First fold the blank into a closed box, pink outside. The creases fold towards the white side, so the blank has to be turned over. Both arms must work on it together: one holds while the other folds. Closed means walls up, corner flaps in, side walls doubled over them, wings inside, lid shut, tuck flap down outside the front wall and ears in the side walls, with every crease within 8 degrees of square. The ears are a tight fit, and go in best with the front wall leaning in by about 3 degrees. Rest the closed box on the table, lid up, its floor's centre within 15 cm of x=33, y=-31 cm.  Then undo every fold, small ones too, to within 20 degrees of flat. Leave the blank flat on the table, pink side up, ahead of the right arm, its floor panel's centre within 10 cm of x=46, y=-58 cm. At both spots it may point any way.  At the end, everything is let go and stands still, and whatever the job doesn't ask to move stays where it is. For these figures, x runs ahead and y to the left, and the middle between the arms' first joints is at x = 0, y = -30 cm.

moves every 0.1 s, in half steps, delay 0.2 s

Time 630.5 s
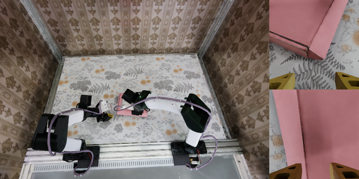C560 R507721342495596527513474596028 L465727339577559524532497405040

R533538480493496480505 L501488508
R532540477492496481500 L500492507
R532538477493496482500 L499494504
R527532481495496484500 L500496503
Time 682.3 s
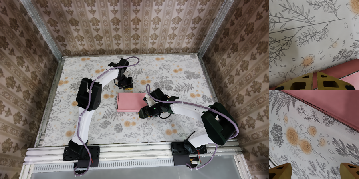C560 R513723329442581497574555538050 L495728383543590498590457499000

R505514524535462461505 L502492497
R505514524533462463500 L500492500
R505512524533460463500 L499496502
R503510525535460461500
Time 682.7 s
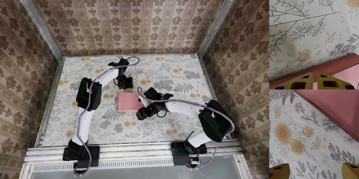C560 R512724330455589499572537559055 L496726382545589496589455497000

R503510525535460461500 L496500502
R503510525535462461500 L498500503
R505510526535462461500 L498500503
R504508528535462461506
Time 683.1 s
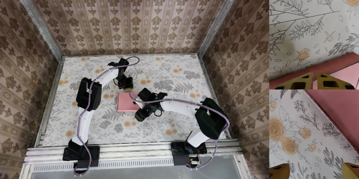C560 R511724332467594505562518576055 L496726382545589495589455498000

R503506530536462459506
R503506530537462461505
R504506531537462461500
R506506532536462459500
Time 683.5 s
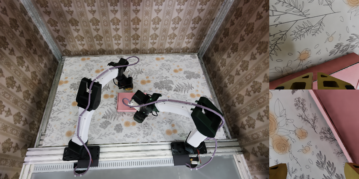C560 R510724333478597512550501587061 L495726382545589495589455498000

R502502534537462461500
R499500534537462461500
R499500534537462461500
R499500534537462461500
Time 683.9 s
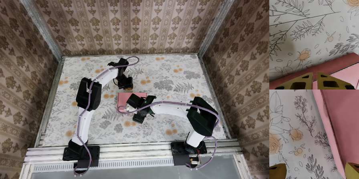C560 R509725335489596525528479594062 L495726382545589495589455498000

R499500534537464461500
R491502541529474469506
R481504548521484478506
R477504553514492485505
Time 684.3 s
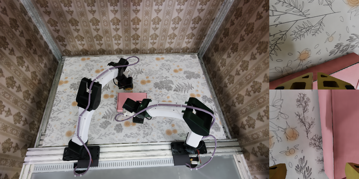C560 R508725336497593536507465593065 L495726382545589495589455498000

R478506549511496488500
R483506545510498490500
R494506538510502490500
R497506538509502492500
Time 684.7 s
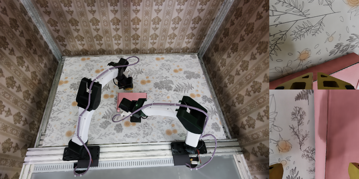C560 R504726340498593537502463593069 L495726382545589495589455498000

R494506538509502492500
R493506540509502492500
R491508541506502492500
R493508540506502492500
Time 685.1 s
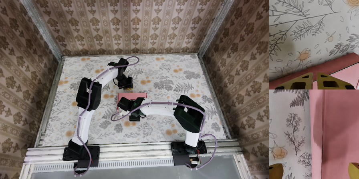C560 R503727342498593538501462593069 L495726382545589495589455498000

R496506535506502492500
R501506526506502492500
R503506522506502492500
R503506522506502492500
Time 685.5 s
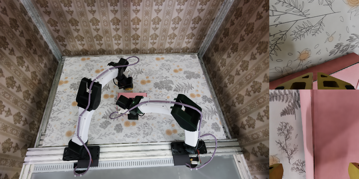C560 R501727344498593538502462593069 L495726382545589495589455498000

R503506522506502492500
R504506521506502492506
R506504519506502492506
R508502516505502494500
R504498511
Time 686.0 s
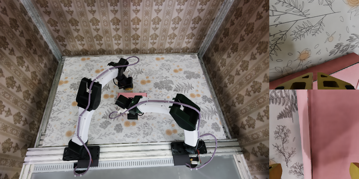C560 R501728345500592539501461592075 L495726382545589495589455498000

R504498505
hold
hold
hold
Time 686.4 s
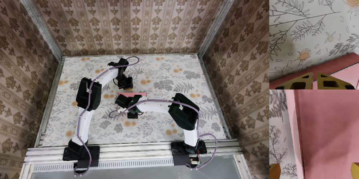C560 R501727347501591541502459591075 L495726382545589495589455498000

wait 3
R499506502 L501512498
R499510504 L502522497503500500500
R499510504 L502524497
R498508506 L506522502
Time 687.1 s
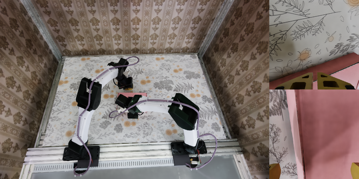C560 R501728347502591540501460591075 L495728381545589494589455498000

R496506505 L513510510508502496500
R496508505 L514512511508502496500
R496508505 L512516507505502496500
R496506505 L511514506
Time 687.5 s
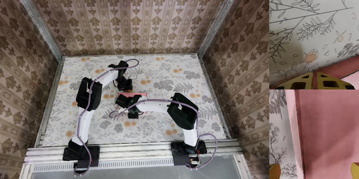C560 R502729347503592540501460592075 L495731380545589495589455498000

R494504505 L510510503
R494506505 L510510503
R492508504 L509510502
R492510507 L509508502
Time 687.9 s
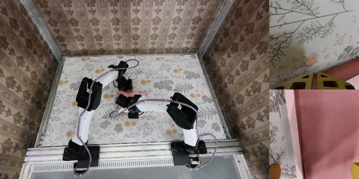C560 R503730348504592540500460592075 L495731381545589496589455498000

R492512507 L509508502
R491510506 L507508500
R492506504 L504508501
R493506502 L501508498
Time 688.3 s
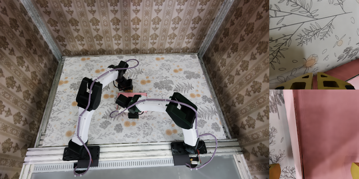C560 R503731348504592540500460592075 L495731382546589497589454497000

R493504502 L501508498
R493504502 L501508496
R494504501 L501506496
R498506499 L501502498
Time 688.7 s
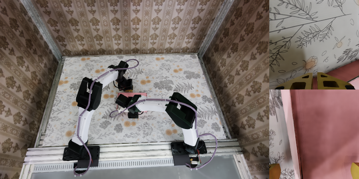C560 R502731349503591540501460591075 L495732382546589497589454497000

R502506497
R505506496
R505506496
R502502497 L503496500
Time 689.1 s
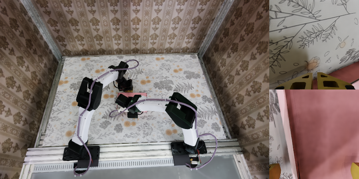C560 R501731349502591541501459591075 L495733381545589496589455498000

R502502497 L503496500
R502502497 L503496500
R502502497 L503496500
R502502497 L502496501
R502502497 L502496501
R502502497 L502496501
R502502497 L502496501
R502502497 L502496501
R502502497
R502502497 L502496501
R502502497
R502502497
R502502497
R502502497
R502502504
R503502510
R501502516
R502502521
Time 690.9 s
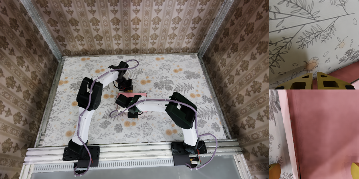C560 R501731349502591541501459591075 L495733382546589496589454497000

R502500521
R499500522
R496500519
R494500518
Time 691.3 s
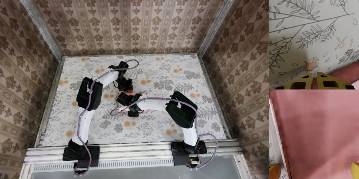C560 R502731351502592540502460592075 L495733382546589496589454497000

R494500515
R493500512
R493500510
R493500510
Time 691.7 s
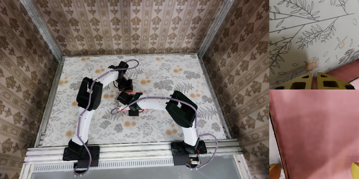C560 R503731352502592540501460592075 L495733382546589496589454497000

R493500510
R494500508
R495500506
R496500505
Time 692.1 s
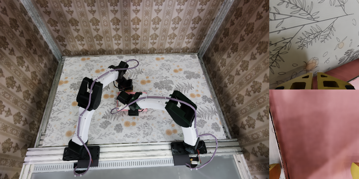C560 R502731353502592540501460592075 L495732382546589497589454497000

R496500505
R496500505
R496500505
R496500505
R497500508
R497500510
R497496510
R498490509504500501500
R497486508
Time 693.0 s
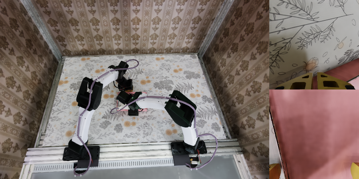C560 R502731353502592539500461592075 L495732382546589497589454497000

R498480509507502500500
R497476508512502501500
R498472506516500502500
R498466503520500500500
R498462503524502501500
R500458503529502502500
R499454502529502505500
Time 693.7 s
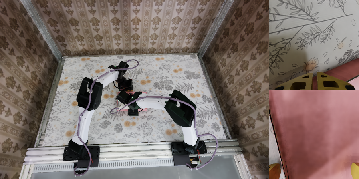C560 R502731353503591541499459591075 L495732382546589497589454497000

R500456503524504505500
R500458503518504506500
R498460503515504506500
R498460503514504508500
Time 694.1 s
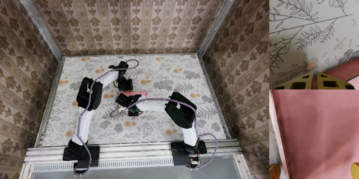C560 R502730353504588547497453588075 L495732382546589497589454497000

R496460502514504508500
R496460502514504508500
R493462502511504508500
R493470502508502509500
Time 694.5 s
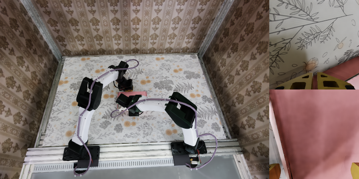C560 R503730353505587549498451587075 L496732382546589497589454497000

R496484502504502505500
hold
hold
hold
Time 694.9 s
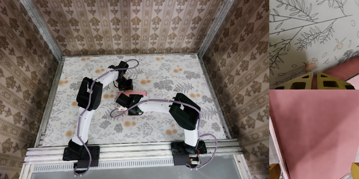C560 R502725353503585552500448585075 L496732382546589497589454497000

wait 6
R494510491488494499500 L503502500
R492518484477488500500 L507502500
R489524484474488501500 L512502501
R486528485474490498500 L515500504
R489532492475492496500 L510502503
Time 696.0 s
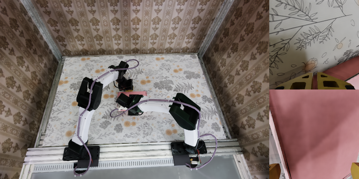C560 R501726352500587550500450587075 L496732382546589497589454497000

R495542494475492493500 L506502505
R503542490477492490500 L505502504
R507536490482494491500 L504504501
R509532492484494491500 L504504501
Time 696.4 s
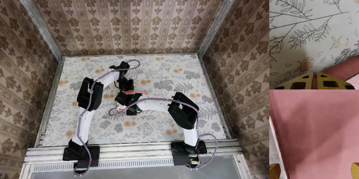C560 R498727352498589545500455589075 L497732381546589496589454497000

R508534493486494492500 L503504502
R509534502487494490500 L502504501
R508532509487494490500 L502504501
R506528515486494492500 L500504500
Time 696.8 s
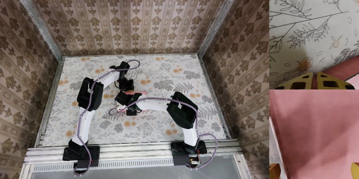C560 R498728352498590544500456590075 L497732381546589496589454497000

R506524519489496492500
R507522520490496493500 L500504500
R506522522493496492500 L500504497
R506520525495496494500 L498504496
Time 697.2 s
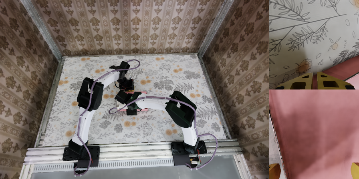C560 R498729353498591541499459591075 L498732382547588498588453496000

R507520528495498494500 L498504496
R508518526496498495500 L498504496
R506518525 L498504496
R506518525 L498504496
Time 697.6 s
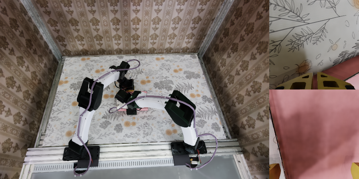C560 R498729354498592539497461592075 L498732382547588498588453497000

R506518525 L499504494
R506518525 L498504496
R508516523 L498504496
R508514523 L498504496
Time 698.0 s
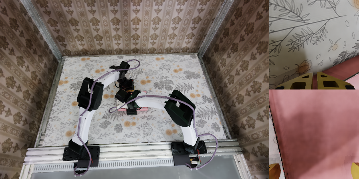C560 R498730354498593538496462593076 L498732382546589498588453497000

R508514523 L499504494
R508514523 L498504496
R508514523 L498504496
R508514523 L498504496
R508514523 L498504496
R508514523 L498504496
R508514523 L498504496
R508514523 L498504496
R508514523 L500504497
R508514523 L500502497
R508514523 L500504497
R508514523 L500502497
R508510513 L500502497
R508506503505502496500 L500502497
R509502494505502496500 L500502497
R510500487505502496500 L500502497
R511500486505502496500 L500502497
R512500481505502496500
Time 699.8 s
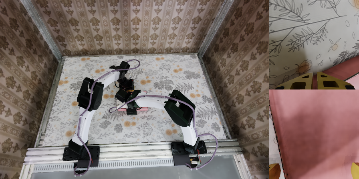C560 R498730354499593538496462592076 L498732382546589498589454497000

R510498480
R507494480 L502496501
R505494484 L504492505
R504496485 L504492508507500498500
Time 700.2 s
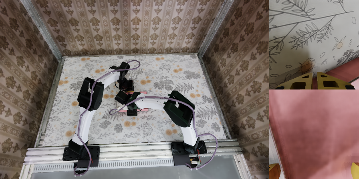C560 R499731352501592539496461592076 L497734380545589495589455498000

R502500487 L504490511507500498500
R502502487 L504492511507500498500
R502502487 L503492510507500498500
R502502487 L503492510507500498500
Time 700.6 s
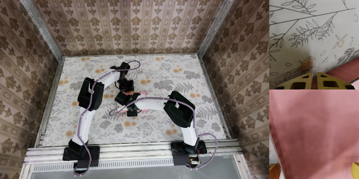C560 R500731352501592540496460591076 L497734380545589495589455498000

R502504487 L503492510507500498500
R502504487 L503490510505500496500
R502504487 L501490508
R502504487 L502490507
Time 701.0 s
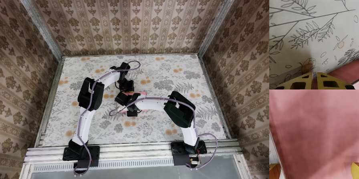C560 R500731352501591541497459591076 L497734380545589495589455498000

R501504488 L501490506
R503504490 L501490506
R503504490 L501490506
R502504491 L501490506
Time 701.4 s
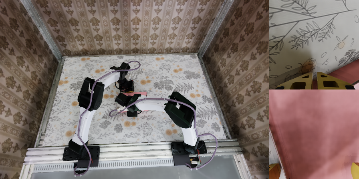C560 R500731351500591542498458591076 L497734380545589495589455498000

R502504491 L501490506
R502504491 L501490506
R503504492 L501490506
R503502492 L501490506
R502502494 L501490506
R501502496 L502490504
R502502497 L502490504
L502490504
L502492504
L500494503
L500496503
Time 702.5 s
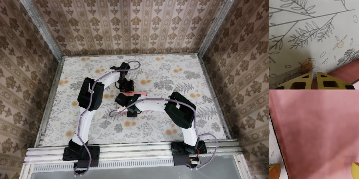C560 R499731351500591542497458591076 L497734380545589496589455498000

hold
hold
hold
R502502504
